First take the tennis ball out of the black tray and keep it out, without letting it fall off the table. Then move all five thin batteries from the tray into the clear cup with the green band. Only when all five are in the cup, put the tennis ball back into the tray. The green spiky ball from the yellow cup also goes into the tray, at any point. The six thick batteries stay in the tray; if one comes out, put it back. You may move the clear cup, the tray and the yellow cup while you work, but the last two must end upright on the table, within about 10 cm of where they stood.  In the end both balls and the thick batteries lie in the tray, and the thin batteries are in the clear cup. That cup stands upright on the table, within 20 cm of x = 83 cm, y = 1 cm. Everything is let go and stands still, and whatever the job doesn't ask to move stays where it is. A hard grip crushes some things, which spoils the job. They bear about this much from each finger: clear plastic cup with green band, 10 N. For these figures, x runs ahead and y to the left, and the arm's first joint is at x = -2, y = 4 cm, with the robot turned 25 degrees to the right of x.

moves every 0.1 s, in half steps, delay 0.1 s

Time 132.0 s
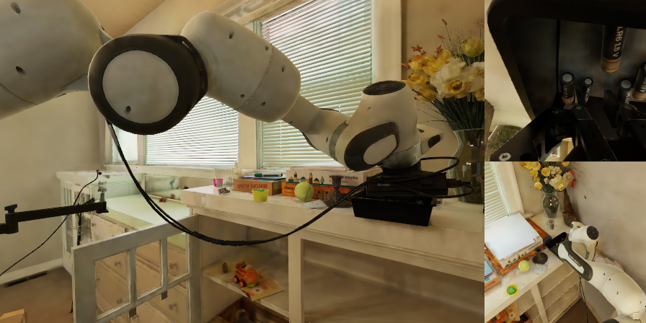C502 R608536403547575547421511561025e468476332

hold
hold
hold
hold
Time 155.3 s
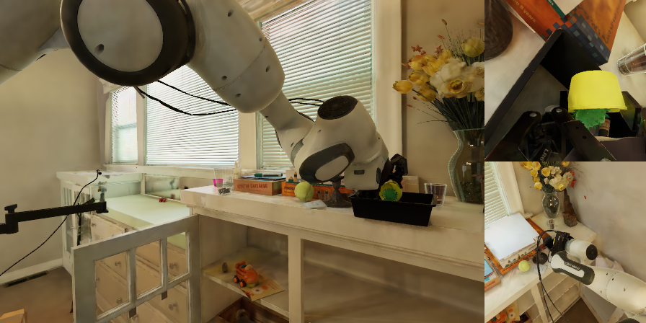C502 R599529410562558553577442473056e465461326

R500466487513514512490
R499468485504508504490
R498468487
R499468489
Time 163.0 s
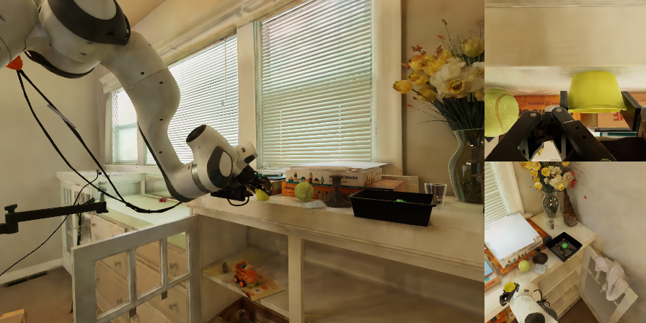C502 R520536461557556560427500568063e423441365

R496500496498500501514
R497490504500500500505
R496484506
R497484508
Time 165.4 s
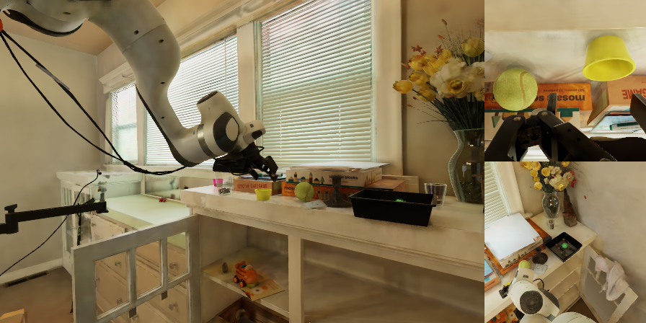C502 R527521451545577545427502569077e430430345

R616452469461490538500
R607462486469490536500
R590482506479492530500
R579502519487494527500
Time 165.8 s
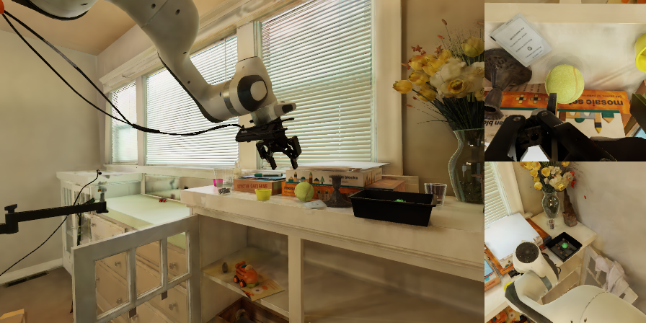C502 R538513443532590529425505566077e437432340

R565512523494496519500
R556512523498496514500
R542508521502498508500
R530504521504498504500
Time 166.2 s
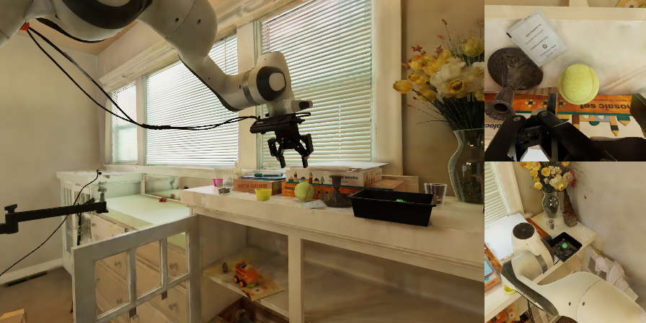C502 R544514443524594524424503565077e444440344

R521502521506498504500
R517502516506498504500
R516502514505498502500
R515502513505498502500
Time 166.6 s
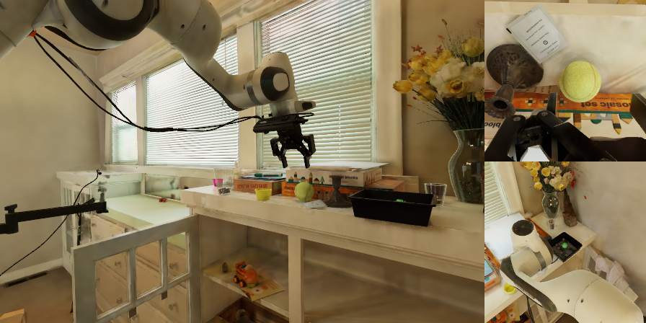C502 R545513445523594524424502565077e445442345

R514504511
R510504506
R506502504
hold
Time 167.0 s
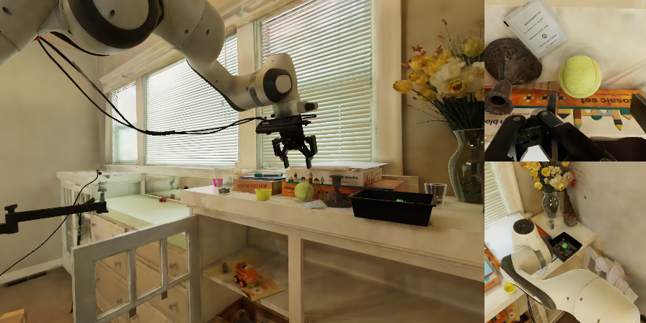C502 R547514446522594526423500564077e447444346

hold
R498498496
R498498496
R496500497
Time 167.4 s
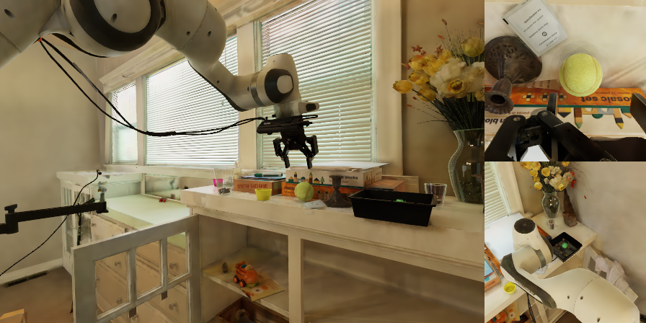C502 R547514446522594526423500564077e447445346

R496500497
R496500497
R498500496
R498500496
R498500496
R498500496
R498500496
R498500496
R498500496
R498500496
R498500496
R503518501
R509536504
R519558511
R530576519
R535582525
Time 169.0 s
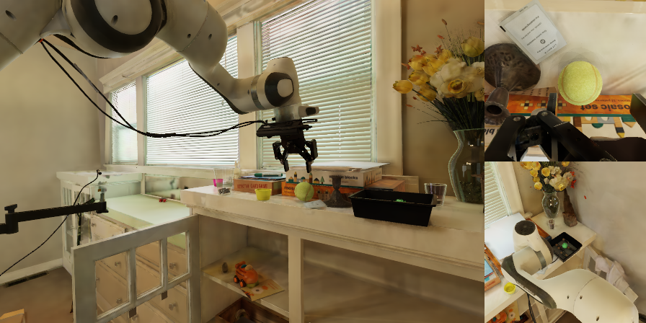C502 R546520446520595525423499564077e448447346

R540580531504502494500
R541566533503502492500
R540556536503500492500
R537540533502500490500
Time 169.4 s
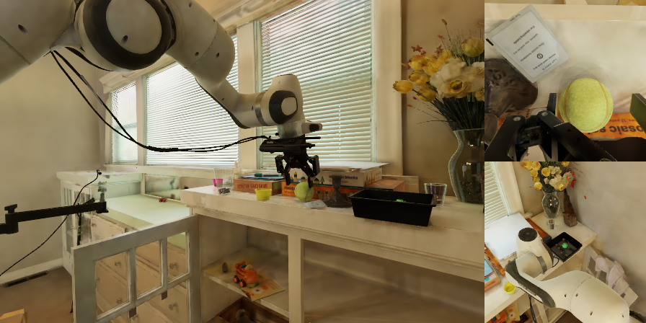C502 R548532447518595526424497564077e451452348

R536530531502500490500
R533518526502500490500
R531510522500500491500
R528506520499500489500
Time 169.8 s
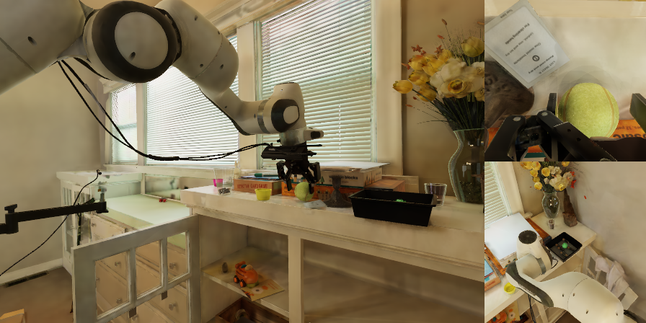C502 R549534449518595526424497564077e452455349

R527504518499500489500
R523506515500500491500
R523506515500502491500
R521506514501502493460
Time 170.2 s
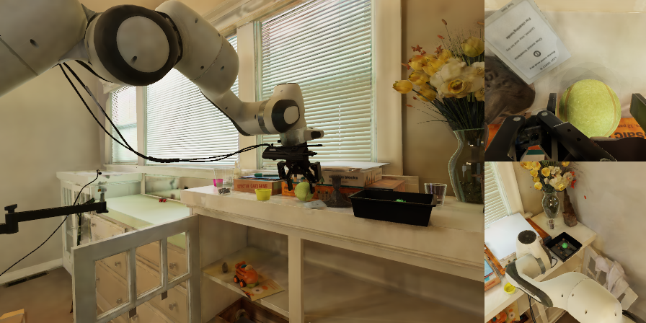C502 R550534449520595526423498564077e453457350

R517502512502502495460
R511500508501502497460
R506496504501502497460
R503496501500502500460
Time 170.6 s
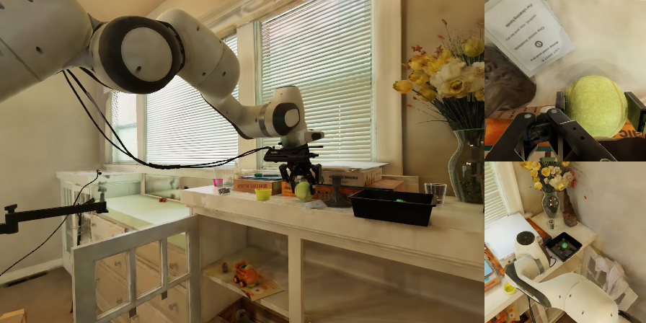C502 R553535451522594526423500564063e453459351

R499496498500502500460
R498498496
R496498497
R496498497
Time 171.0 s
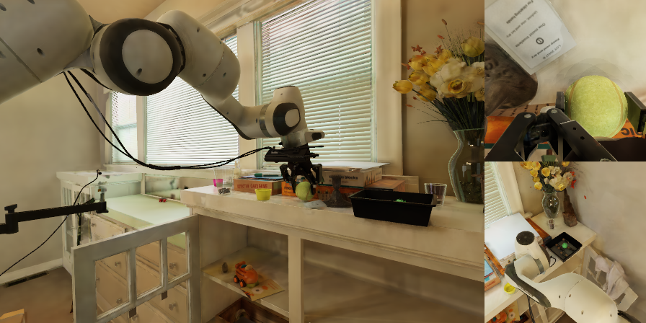C502 R553535451522594526423500564063e453459352

R496498497
R496498497
R496498497
R496498497
R496498497
R496498497
R496498497
R496498497
R496498497
R496500497
R496500497
R496502497
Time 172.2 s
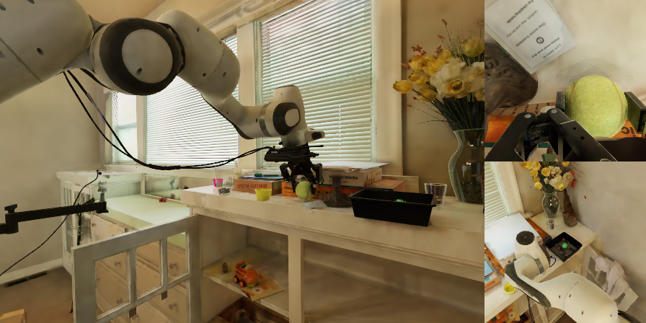C502 R553535451522594526423500564063e453459352

R496502497
hold
hold
hold
hold
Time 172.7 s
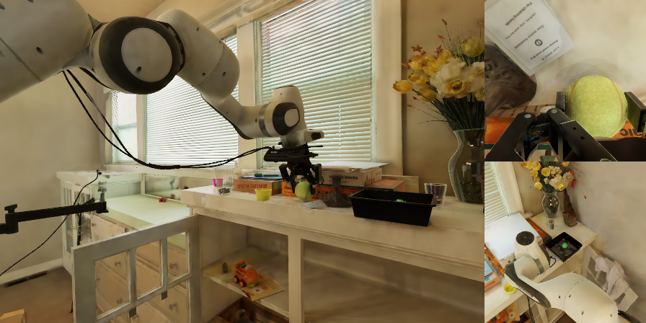C502 R552535451522594526423500564063e453459352

hold
R501478497
R501456497
R504420485
R504392473
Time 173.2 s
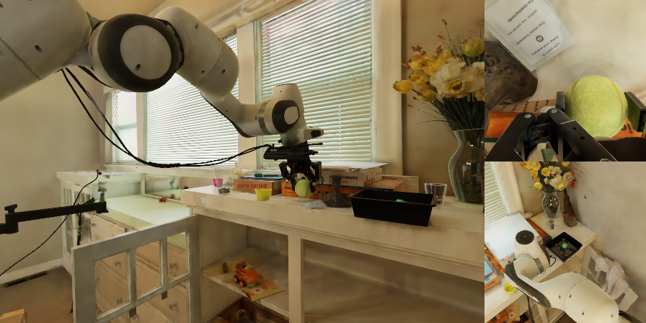C502 R553531451523594526423501564063e452456350

R512384436
R519386403
R527406375503498505490
R532422359504496507490
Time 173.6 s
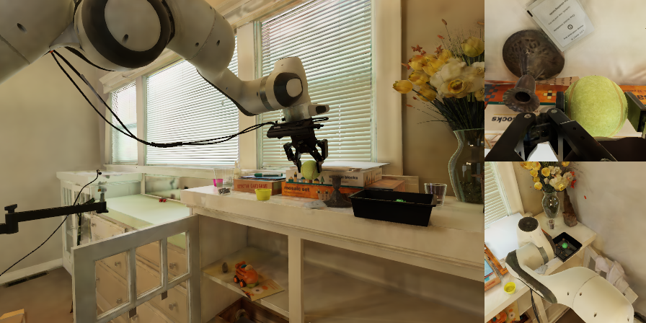C502 R558513438526593524426503567063e450448345

R552452362504494507490
R570474373504492507490
R583506385504490507490
R592528393504490507490
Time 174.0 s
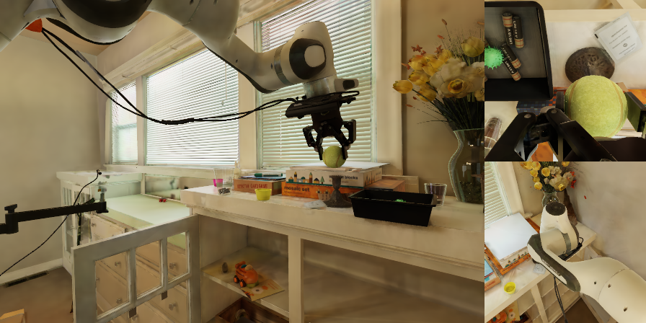C502 R569506414525594522427504568063e452444335

R596542401505490506490
R598552406507490505490
R588562427509490504490
R579570443509490504490
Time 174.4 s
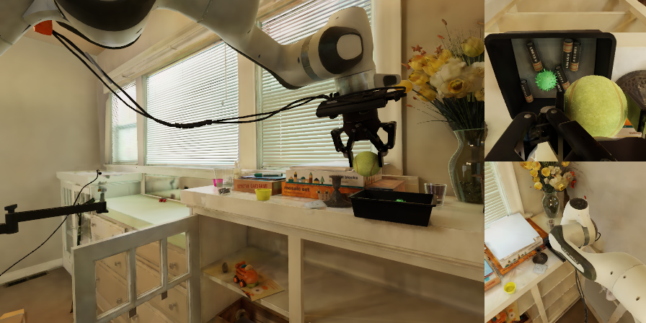C502 R582514393523595520426503567063e458450330

R558574478510490502490
R542574504510492502490
R531568522509492500490
R529562530510492497490
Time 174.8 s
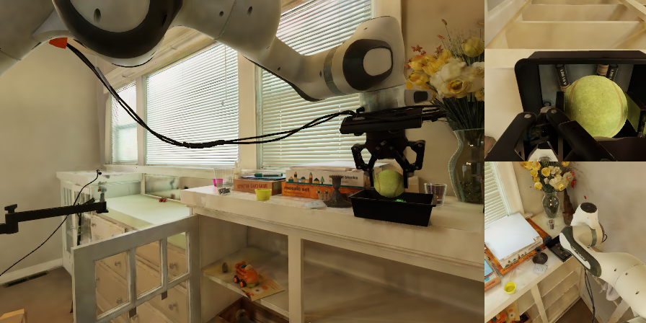C502 R586524388520596521425501566063e462456328

R529552530509494496490
R527544527509494496490
R527532522507494496490
R526522521507494496490
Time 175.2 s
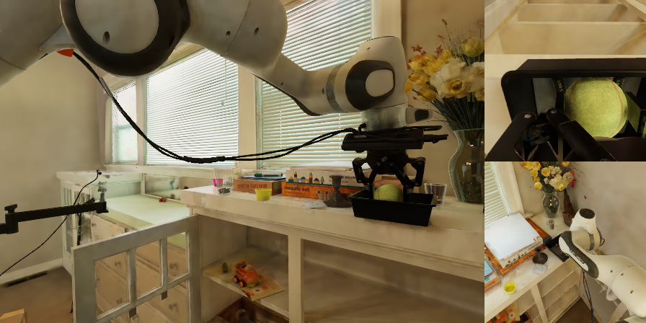C502 R587531390519596522425500566063e464460329

R525514519506494495490
R522508518506494495490
R521506516506494495490
R521504516506494495490
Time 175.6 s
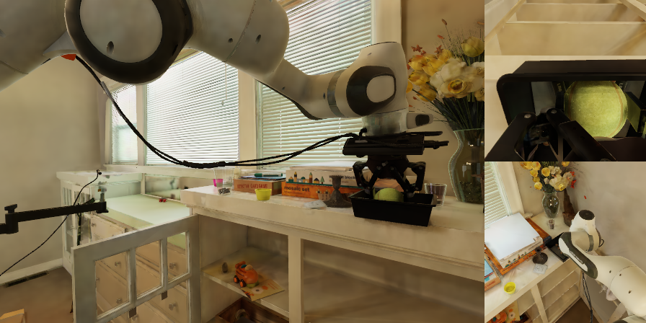C502 R587532391520596522424500565063e464462329

R521504514506494495490
R521504514506494495490
R520504512507496496514
R516504510505498497509
R511502508504500498509
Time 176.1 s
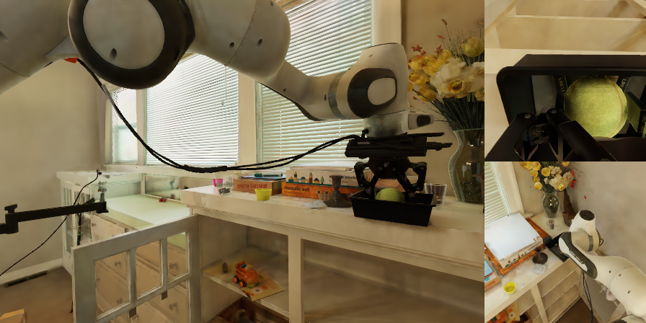C502 R589533392521595524423500564069e465464330

R507500505
R502496504
R500492500
R498492496
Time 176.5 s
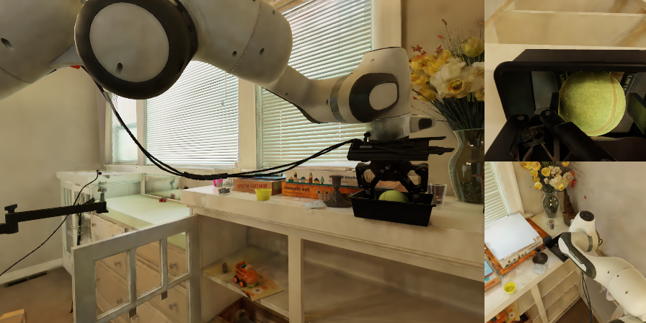C502 R590533393522594525423500564072e466466331

R496496496
R496498496
R494500496
R494500496
R494500496
R494500496
R494500496
R494500496
R494500496
R494500496
R494498496
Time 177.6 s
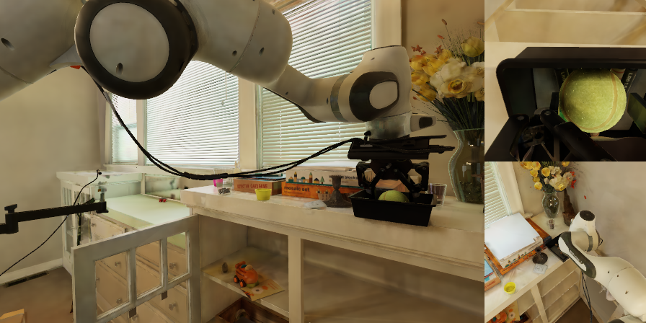C502 R590533393522594525423500564072e466466331

R496498497
R496498497
hold
hold
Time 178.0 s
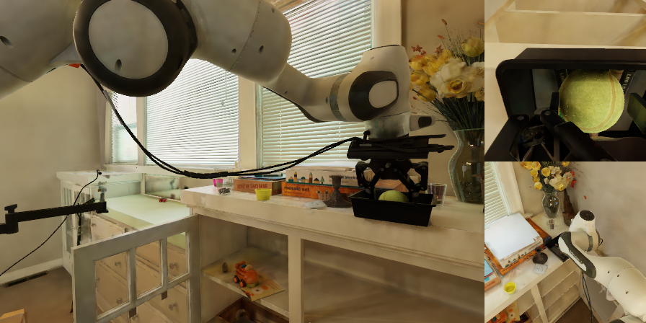C502 R590533393521594525423500564072e465465330

hold
hold
hold
R496478496
R491458491
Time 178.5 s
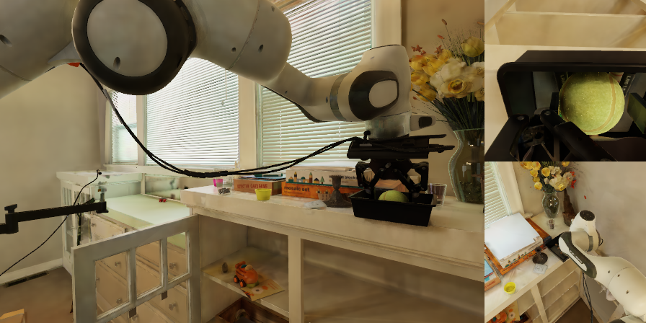C502 R590532392521594525423500564072e465463330

R484422490
R479396493499500498500
R479392515496500493500
R479398538493500490500
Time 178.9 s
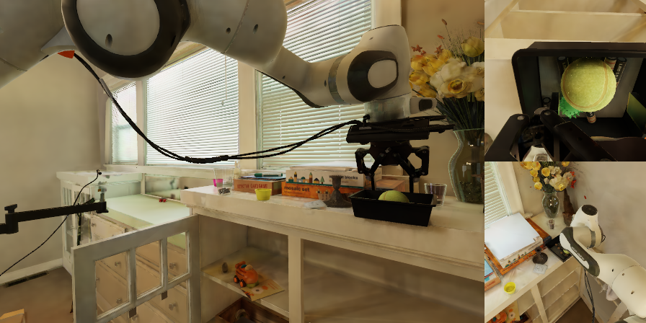C502 R589520391523594525423502564072e463458330

R483422547492500488500
R490444547490500489500
R499468534490502489500
R506480521491502491500
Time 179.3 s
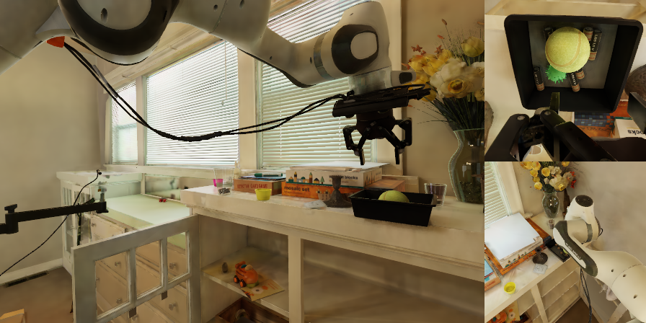C502 R585508399526594524423506563072e460453331

R513490507492502493500
R516494501495502494500
R517496498495504494500
R515498499495504494500
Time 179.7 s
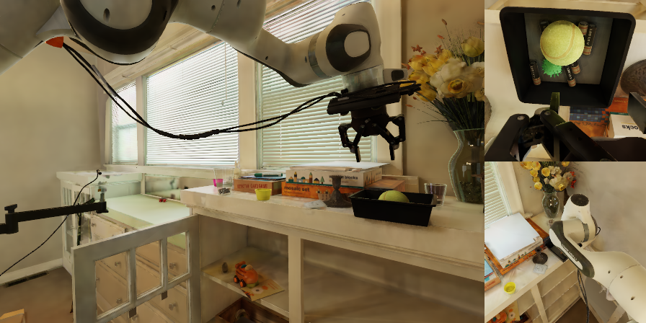C502 R584507399527594522423507563072e459453333

R515498499495502494500
R514496502496502496500
R513496504
R512498505
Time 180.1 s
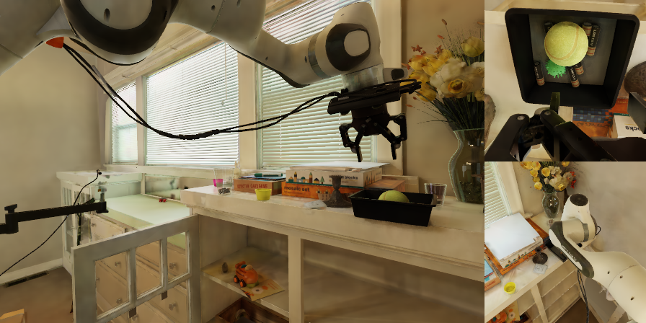C502 R585506399529594520423510563072e459453333

R509504504
R508508503
R504508500
R503504501
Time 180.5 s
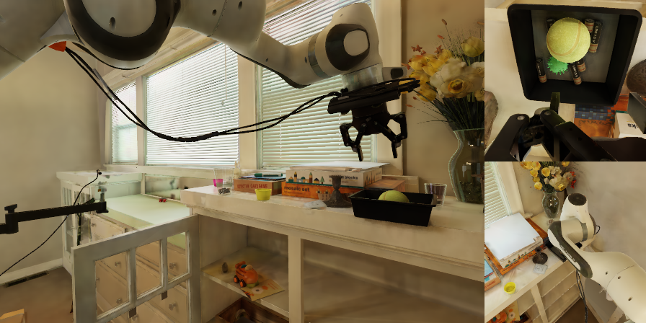C502 R586507399529594520424510564072e459454334

hold
hold
R498496501
R497498499
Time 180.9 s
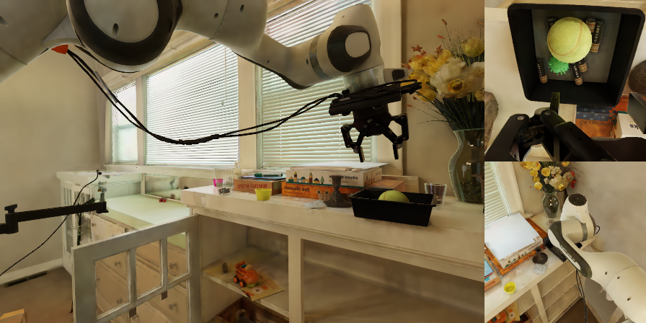C502 R587507400529593520424510564072e460455334

hold
hold
hold
hold
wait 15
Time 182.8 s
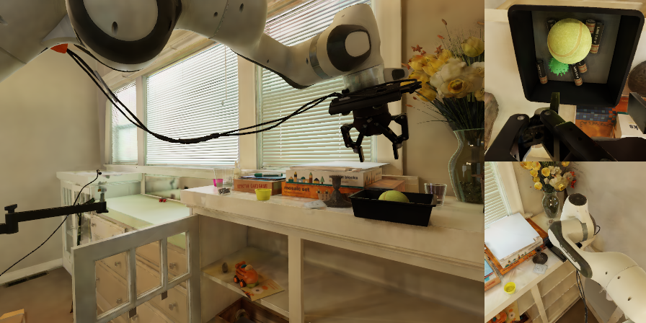C502 R586507399529594520424510564072e460455334

done
